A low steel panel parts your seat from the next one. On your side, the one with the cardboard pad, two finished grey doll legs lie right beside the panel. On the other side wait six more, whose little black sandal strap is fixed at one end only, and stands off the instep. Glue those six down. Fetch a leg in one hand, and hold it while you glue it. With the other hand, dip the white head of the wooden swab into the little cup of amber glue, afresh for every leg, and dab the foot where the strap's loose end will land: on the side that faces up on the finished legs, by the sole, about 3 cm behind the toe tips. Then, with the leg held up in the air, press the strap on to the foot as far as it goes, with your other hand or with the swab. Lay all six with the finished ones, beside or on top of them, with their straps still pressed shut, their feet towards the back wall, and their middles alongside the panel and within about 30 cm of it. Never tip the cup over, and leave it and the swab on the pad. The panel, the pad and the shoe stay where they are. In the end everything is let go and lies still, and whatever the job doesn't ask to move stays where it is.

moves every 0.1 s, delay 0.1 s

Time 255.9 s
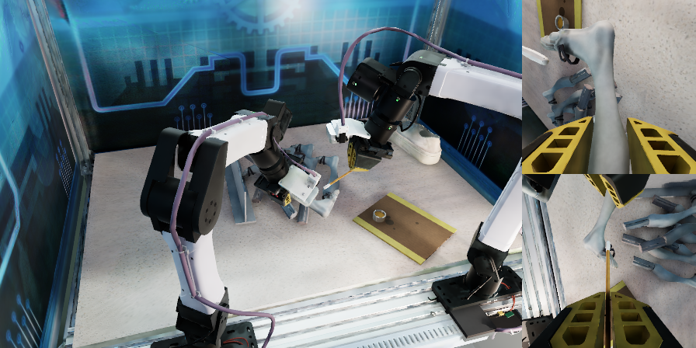C537 R555635432465594503487492599003 L524653429541587528444549433029

R485512518502499503498
R488514511502499503498
R494514503
R498513497500499501498
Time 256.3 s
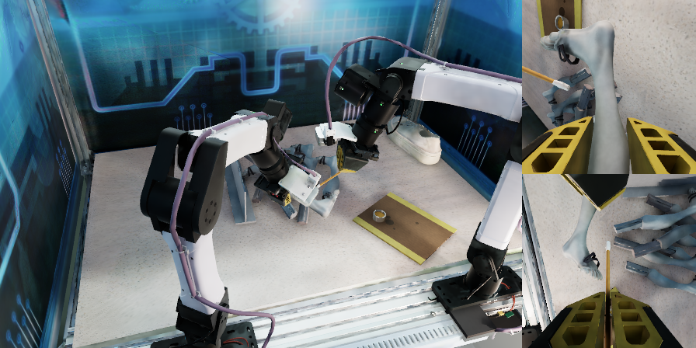C537 R552641437465594504488491599003 L524653429541587528444549433029

R498505497
R497498498
R497494499
R498495498
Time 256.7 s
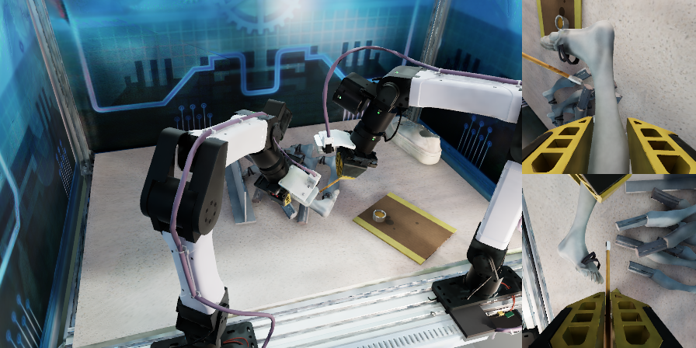C537 R552645437466594503488492599003 L524653429541587528444549433029

R499495498
R500495498
R501496499
R501496499
R501496499
R501496499
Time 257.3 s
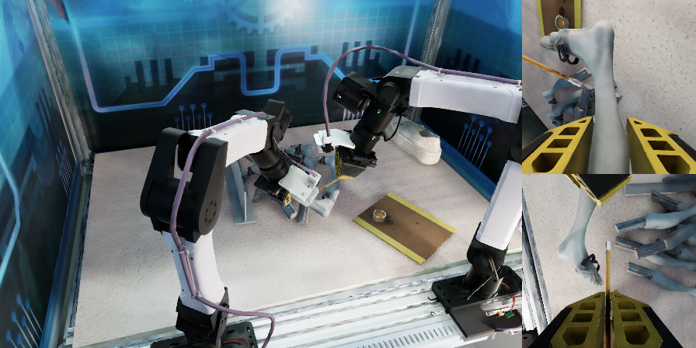C537 R551644437465594503488492599003 L524653429541587528444549433029

R501498499
hold
hold
hold
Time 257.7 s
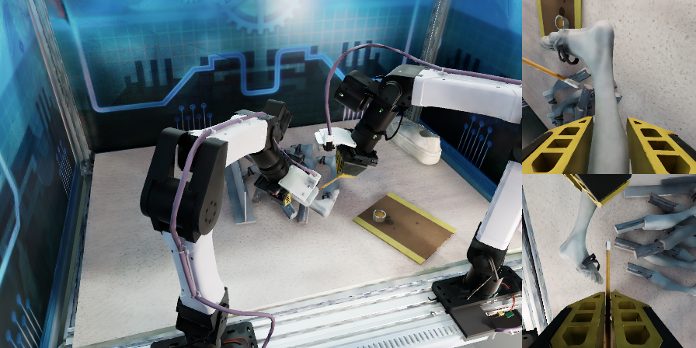C537 R551643437464593504488491599003 L524653429541587528444549433029

hold
R503501496
R506502493
R507501490
R506500490
R506499490
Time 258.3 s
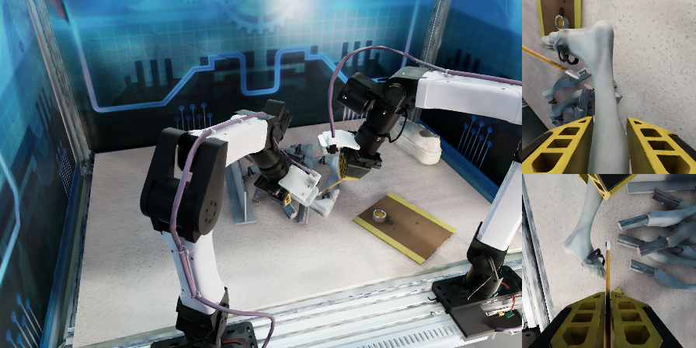C537 R554644435465593504487491599003 L524653429541587528444549433029

R507499491
R508500490
R509501490
R509500490
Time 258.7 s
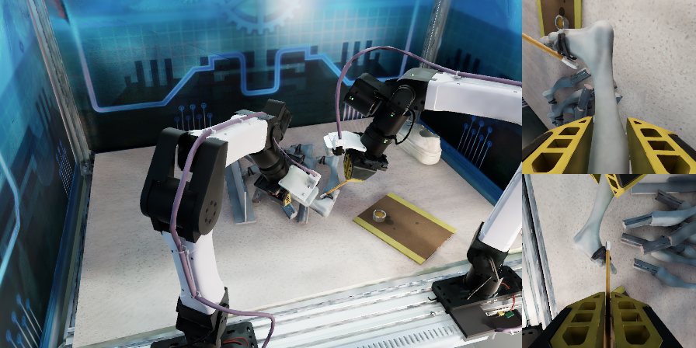C537 R556643432463593504486490599003 L524653429541587528443549433029

R510500490
R512499489498501497498
R513498488498501496498
R515496487498501496498
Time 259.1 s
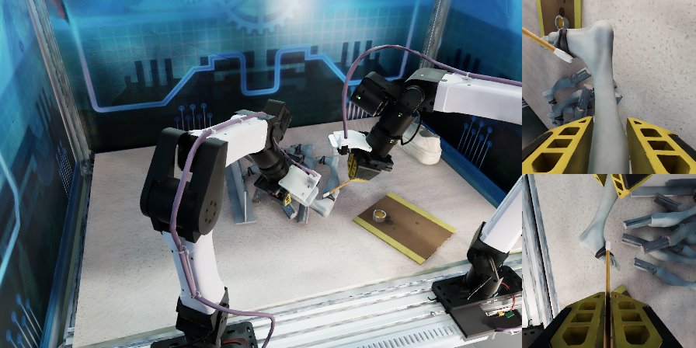C537 R557641431461592506487488598003 L524653429541587528443549433029

R516494486497501495498
R516489487498502496498
R514485489498502497498
R509486493499502498498
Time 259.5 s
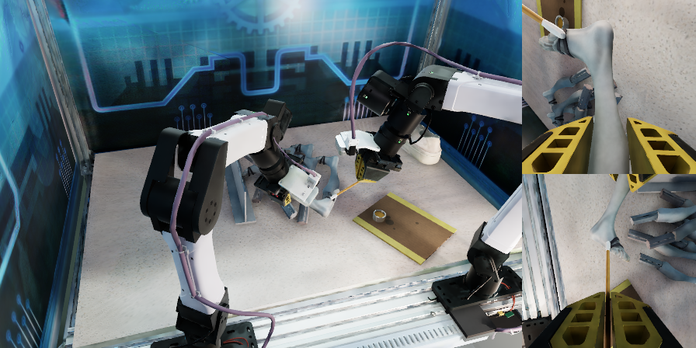C537 R561639427463593504486490599003 L524653429541587528443549433029

R505488497
R502492499
R502494499
R501494500
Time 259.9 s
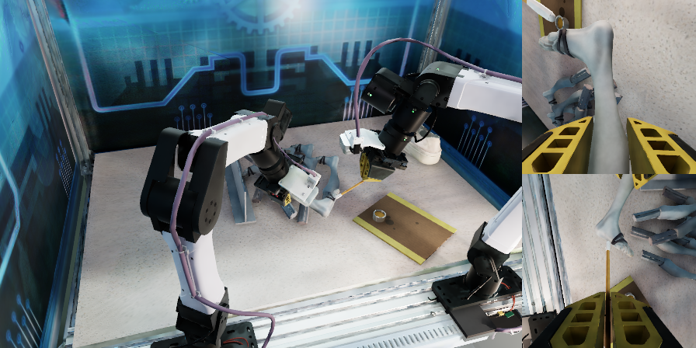C537 R562637426463593503486491599003 L524653429541587528443549433029

R500495500
R500498501
hold
R501501502
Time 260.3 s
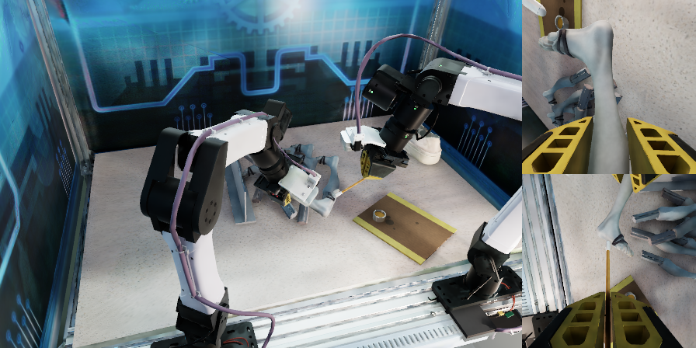C537 R562635425463593503487491599003 L524653429541587528443549433029

R500501502
R500501502
R500501502
R500502502
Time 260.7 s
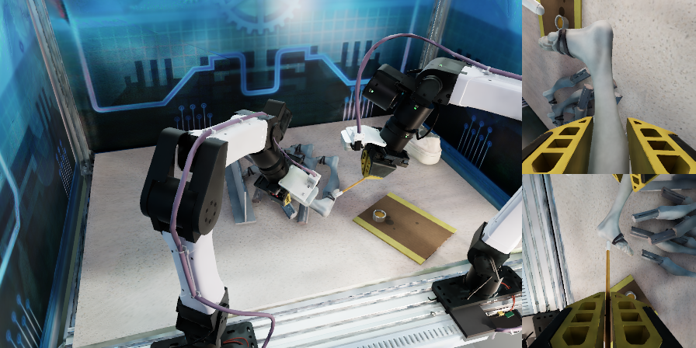C537 R563635425463593504487491599003 L524653429541587529443549433029

R500502501
hold
hold
R505492496 L500501511501496500490
R511483492 L499501523501493499490
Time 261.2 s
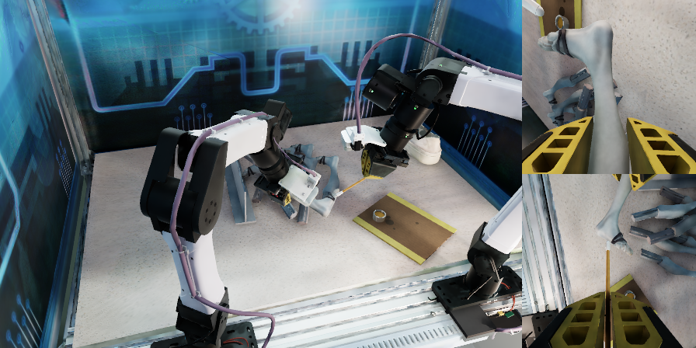C537 R563635426464593504488491599003 L524653430541587529443549434029

R521483496498502507498 L504503528499485499490
R531488501496504514498 L507507528496478498490
R542500508497508521498 L508510527494469497490
R543511510498509525498 L510510528493462496490
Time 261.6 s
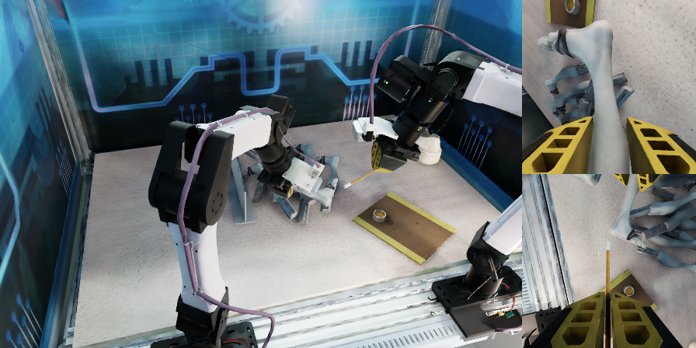C537 R570631427459591506495491599003 L525653437537586534453549427029

R537523514501509526498 L515509530493458493490
R531529520504510527498 L515508532494454492490
R529536525507511526498 L514509533495451490490
R529539527510512525498 L514509534496450490490
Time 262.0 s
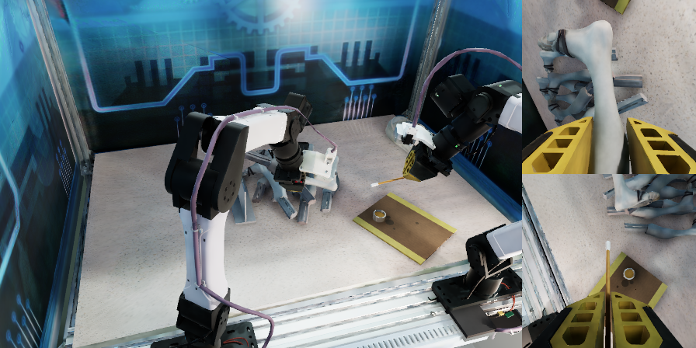C537 R589642433445582516521496598003 L531654445527587541486546412029

R529541528515513525498 L515509534498450489490
R530542528518515526498 L515510535500450488490
R531544524521516525498 L515511533501450488490
R532544522523517523498 L514513532502450487490
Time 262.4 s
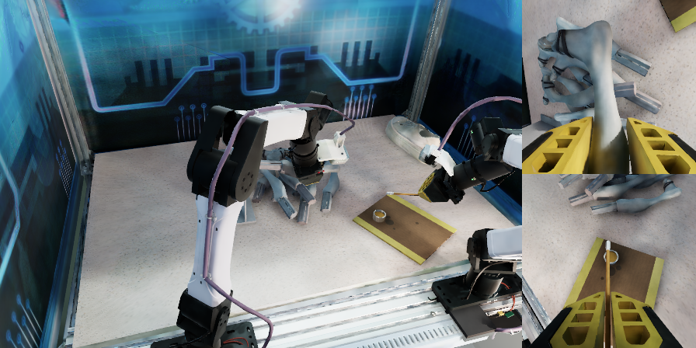C537 R604661440438570535549500587003 L538656455516586549530543415029

R523539517523512517498 L512515529503450488490
R516533514522508512498 L509518524504450488490
R506525511518501507498 L506519521505451488490
R501519510516498504498 L503520517506451488490
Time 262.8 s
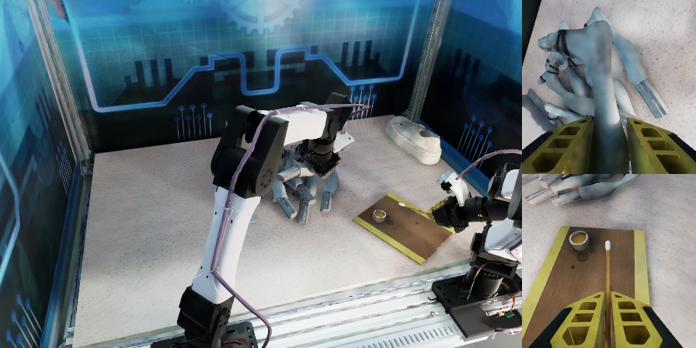C537 R613678443438557554567502575003 L545659465503582557569539439029

R498512508514496502498 L500521514507452488490
R495510504512496502498 L498522512508452488490
R495505502509497502498 L496523508509453488490
R494504499505498503498 L495523506511454489490
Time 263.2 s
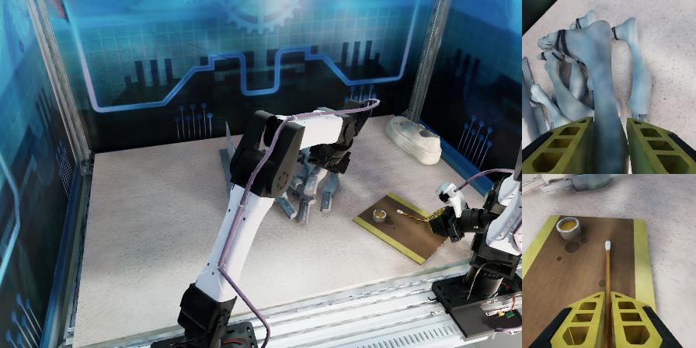C537 R614685445436554555566501575003 L550662472490578562593529478029

R494503497503498503498 L494525503511457490490
R493502494502498503498 L494525502511460490490
R494502493502499503498 L491532498507469495490
R494502492501499503498 L488539496503476500490
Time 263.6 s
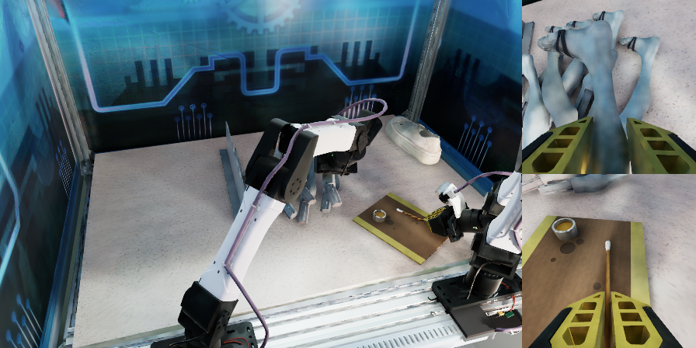C537 R614686446436552557566499575003 L553667476478573564598514517029

R494502492501499503498 L486538494500485505490
R493502492501499503498 L487535494499490507490
R493501492500498503498 L488524493499494508490
R494501494 L489517493499496507490
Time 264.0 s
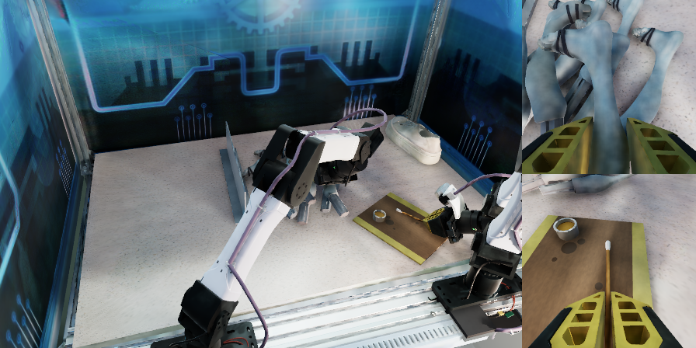C537 R613686446436551557566498576003 L552675476472573562595510530029

R497500497 L490515493499497508490
R497500497 L490515493499497508490
R498500498 L490515493499497508490
R498500498 L490515493498497508490
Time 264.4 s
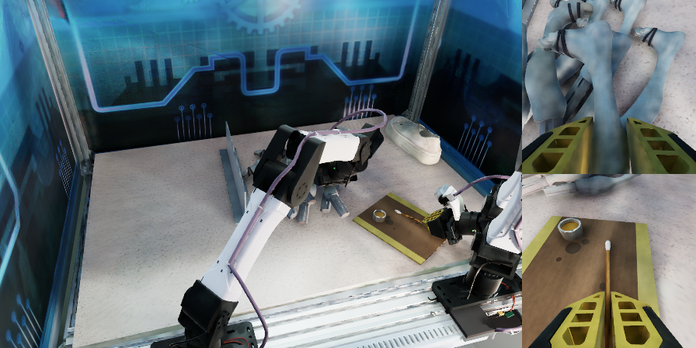C537 R613686445435550557565498576003 L552675476471573562594510532029

R499500498 L490515493498498507490
R499500499 L491513494497499506490
L493507495498499504490
L496503497499500503490
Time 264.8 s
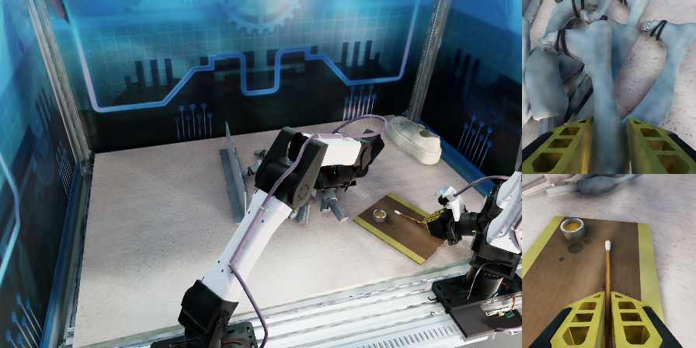C537 R612686444434550556564499577003 L550678475467572562593514533029

L497501498
L498502498
L500501499
hold
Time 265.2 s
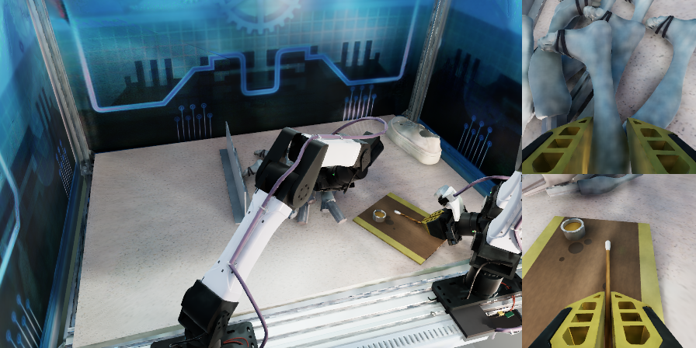C537 R612686444434550556564499577003 L549679475465571561593516533029

L501498500
L501498500
L501498500
L501498500
L501498500
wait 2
R500499501500501500528 L501498501500500499514
R500499501500501500528 L501498501500500499512
R501499501500501500519 L501498501500500499510
hold
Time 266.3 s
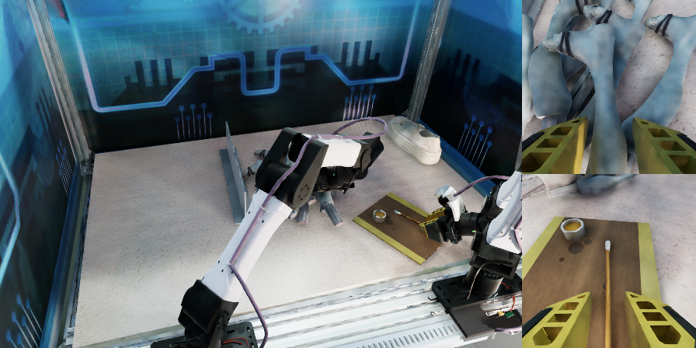C537 R612686444434550556565500576029 L549679475465571561593516533040

hold
hold
R500495500 L502475502503500496500
R501490500499500500500 L504452504507500493500
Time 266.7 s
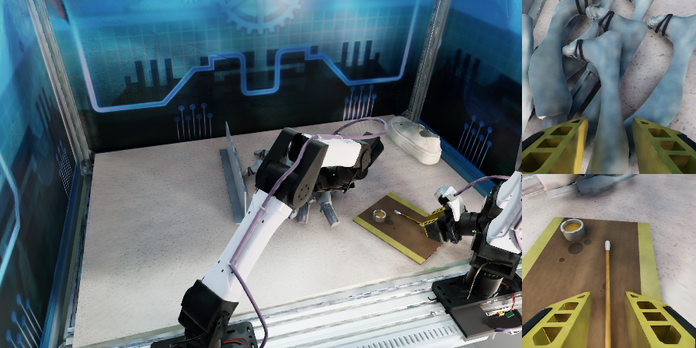C537 R612686444434550556565500576029 L549679474465571561593517533040

R500485499 L504437505510500490500
R499482498497500501500 L505424506512500488500
R499476499 L495428509506505486500
R499472497497500502500 L483441511498510485500
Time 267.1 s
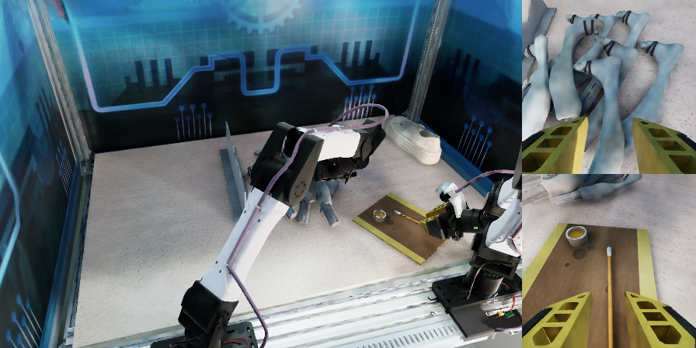C537 R612682444434550557565499576029 L550667475470569565594509534040

R499468498497500502500 L471456516494514486500
R499466498497500502500 L459468521492516487500
R499467498497499502500 L461478518492516490500
R499468498497500501500 L472481513493517490500
